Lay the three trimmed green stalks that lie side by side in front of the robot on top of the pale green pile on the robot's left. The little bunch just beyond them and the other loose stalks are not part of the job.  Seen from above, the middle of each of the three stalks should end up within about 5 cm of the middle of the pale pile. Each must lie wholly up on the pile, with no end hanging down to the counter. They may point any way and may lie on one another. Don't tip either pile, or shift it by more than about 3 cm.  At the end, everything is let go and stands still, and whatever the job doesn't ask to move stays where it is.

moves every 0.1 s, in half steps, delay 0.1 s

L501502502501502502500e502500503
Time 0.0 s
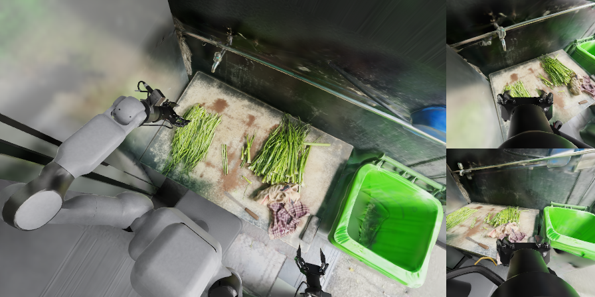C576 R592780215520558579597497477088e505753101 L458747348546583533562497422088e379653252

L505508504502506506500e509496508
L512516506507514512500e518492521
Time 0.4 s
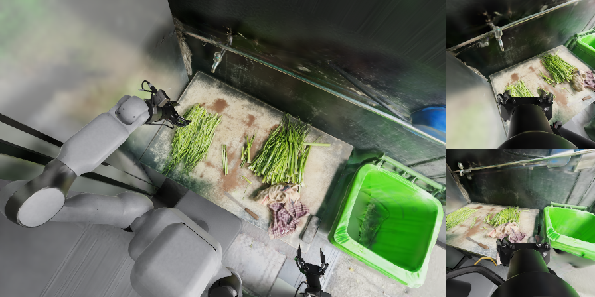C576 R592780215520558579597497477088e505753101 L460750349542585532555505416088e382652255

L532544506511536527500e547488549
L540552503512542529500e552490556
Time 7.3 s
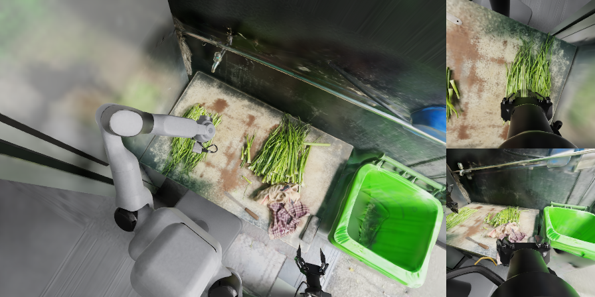C576 R592780215520558579597497477088e505753101 L463817340484598514404481522018e415678316

L472510513
L477516513
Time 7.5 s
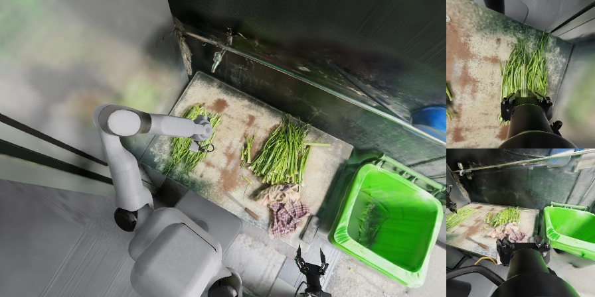C576 R592780215520558579597497477088e505753101 L459818342483597516405479524018e413678316

L477518513
L480516510
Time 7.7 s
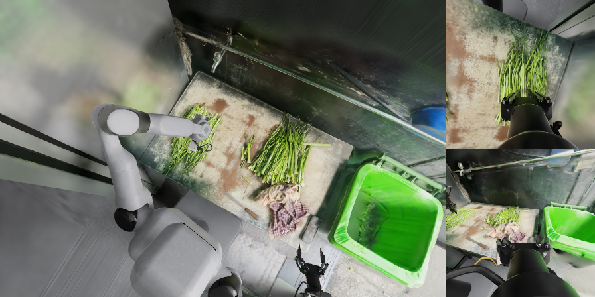C576 R592780215520558579597497477088e505753101 L457819343483597516405479524018e412679316

L484512509
L486510505
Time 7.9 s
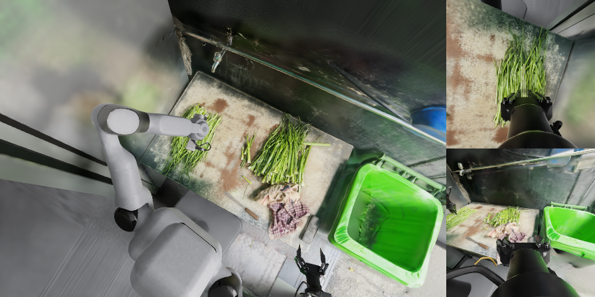C576 R592780215520558579597497477088e505753101 L456821344483597516405479524018e411679317

L492510503
L496512501
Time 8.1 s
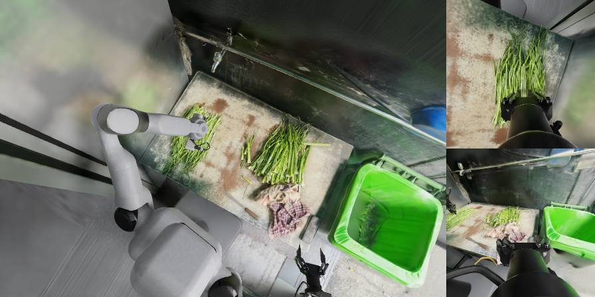C576 R592780215520558579597497477088e505753101 L455821345483597515405479524018e411680317

L497512502
L497512502
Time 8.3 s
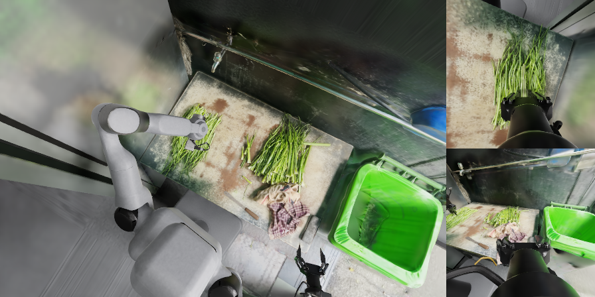C576 R592780215520558579597497477088e505753101 L454823345483597515405479524018e411681318

L497510502
L498506501
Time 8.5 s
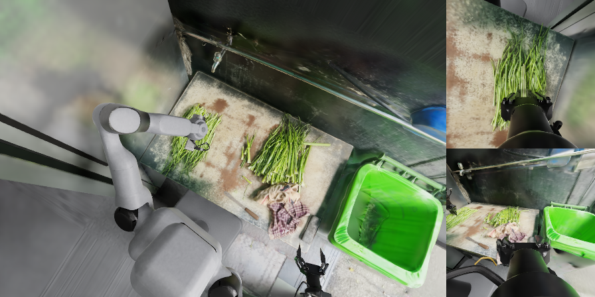C576 R592780215520558579597497477088e505753101 L454824345483597515405479524018e412681318

hold
hold
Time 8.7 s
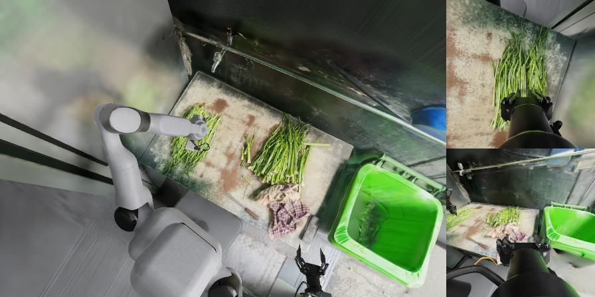C576 R592780215520558579597497477088e505753101 L454824345483597515405479524018e412681318

hold
L500498503500500500514
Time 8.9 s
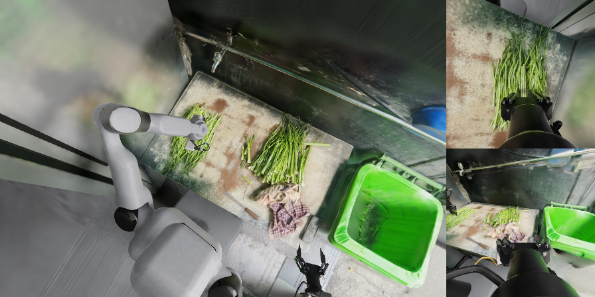C576 R592780215520558579597497477088e505753101 L454824345483597515405479524018e412681318

L500498503500500500514
L500498500500500500511
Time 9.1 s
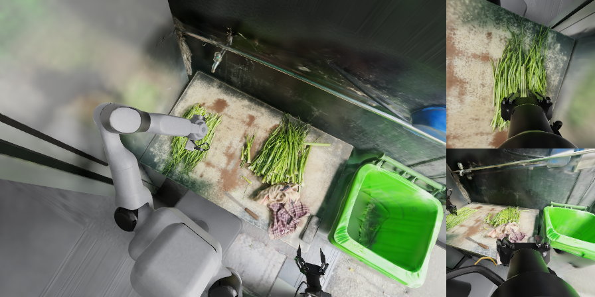C576 R592780215520558579597497477088e505753101 L454824345482597515405479523029e412681318

L500496500
L505474496
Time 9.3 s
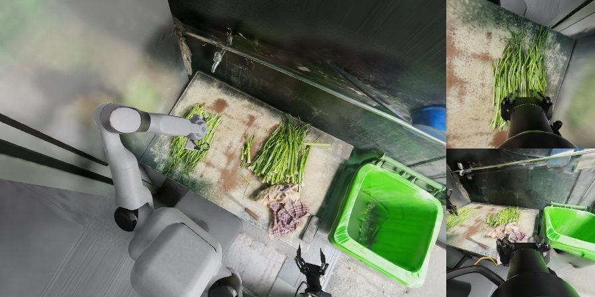C576 R592780215520558579597497477088e505753101 L454824345483597515405479523031e411681318

L510454493
L526426501
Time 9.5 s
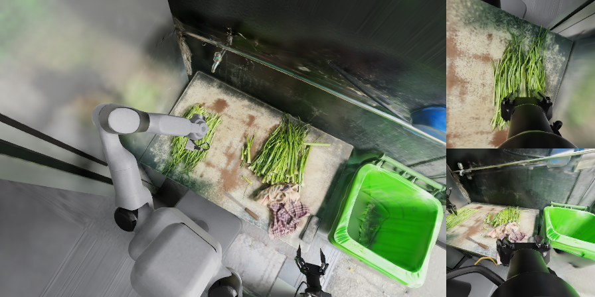C576 R592780215520558579597497477088e505753101 L454821344482597515405479523031e411680317

L539408508
L541420521
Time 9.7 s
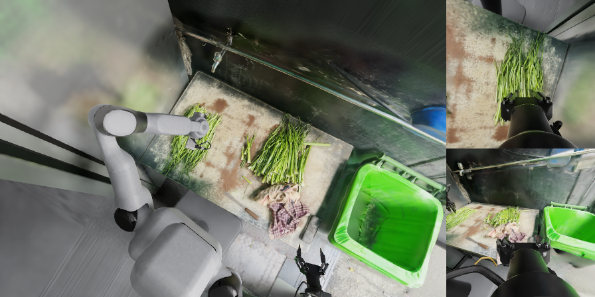C576 R592780215520558579597497477088e505753101 L457811344482597514405479523031e410675313

L537442525
L518472514
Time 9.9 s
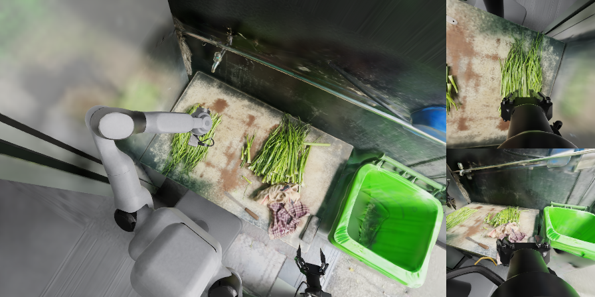C576 R592780215520558579597497477088e505753101 L460807346482597515405479524031e410673312

L510488507
hold
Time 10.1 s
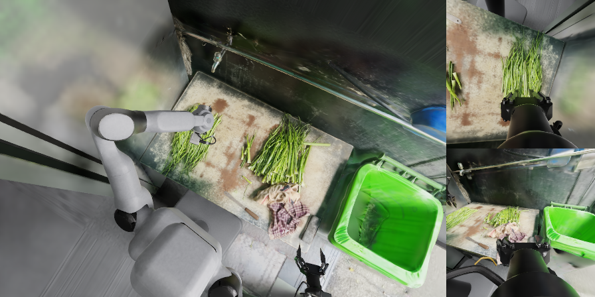C576 R592780215520558579597497477088e505753101 L462804347483597515405479523031e411673311

hold
hold
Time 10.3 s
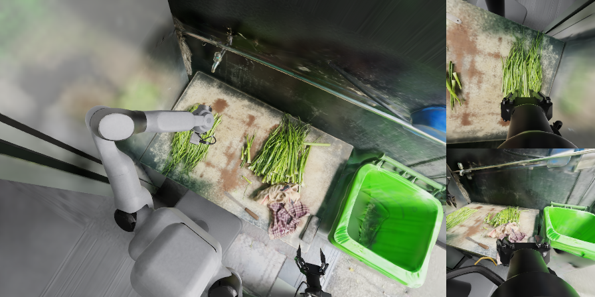C576 R592780215520558579597497477088e505753101 L462804347482597515405479523031e411673311

hold
hold
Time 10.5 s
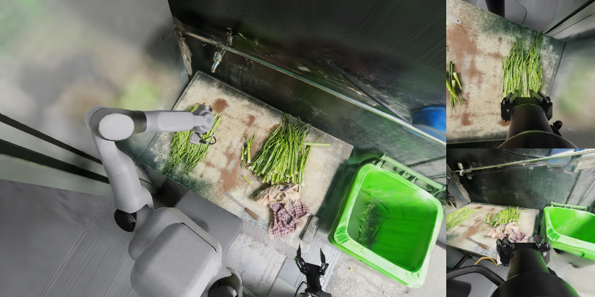C576 R592780215520558579597497477088e505753101 L462804347483597515405479523031e411673311

hold
hold
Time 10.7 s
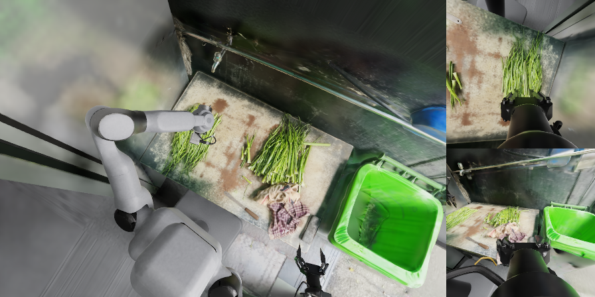C576 R592780215520558579597497477088e505753101 L462804347483597515405479523031e411673311

hold
hold
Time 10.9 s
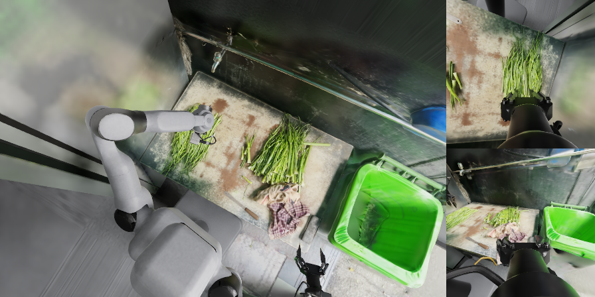C576 R592780215520558579597497477088e505753101 L462804347483597515405479524031e411673311

hold
hold
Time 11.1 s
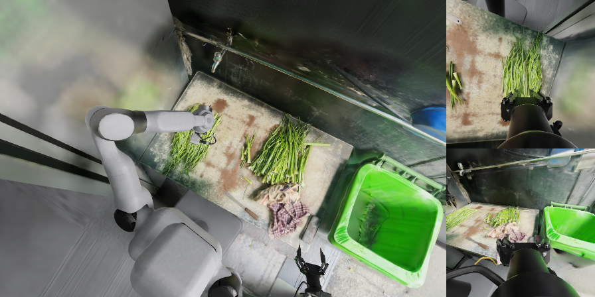C576 R592780215520558579597497477088e505753101 L462804347483597515405479524031e411673311

hold
hold
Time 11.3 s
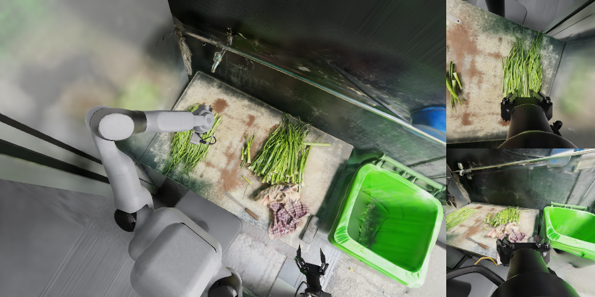C576 R592780215520558579597497477088e505753101 L462804347483597515405479524031e411673311

done
